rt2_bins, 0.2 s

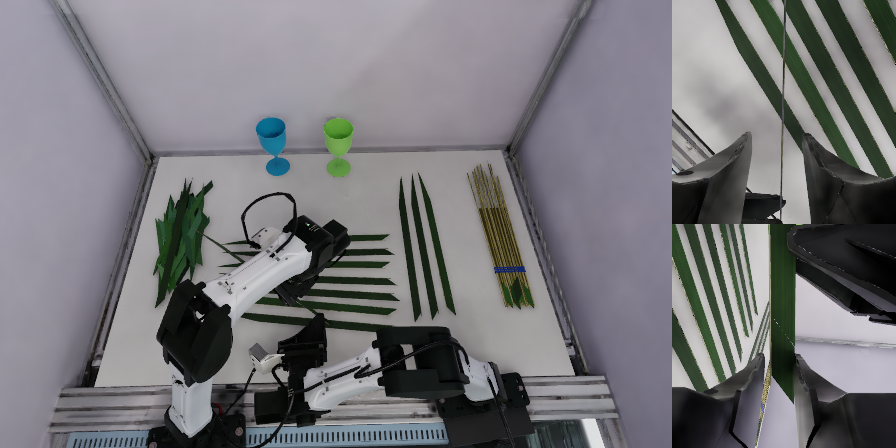R 182 31 114, 99 -3 -13, 13 -4 99, 21. L 255 81 130, 25 42 -87, 70 -70 -14, 37. Camera -132 26 985, 54 -7 -84, -14 -99 -1

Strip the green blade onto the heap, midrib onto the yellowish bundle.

0 128 128 129 128 126 128 225 128 127 127 128 129 128 205
